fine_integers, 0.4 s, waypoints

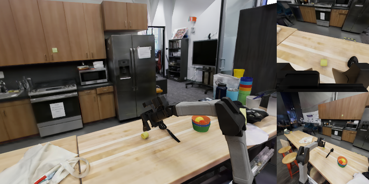R 493 158 95, 79 23 -57, 27 -96 -1, 74. Camera -213 547 572, 87 -41 -29, -44 -90 -6
49335,15827,9530,-26419,-3607,-13904,7379

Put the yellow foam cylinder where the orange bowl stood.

48129,15388,10468,-26620,-3550,-13755,7370
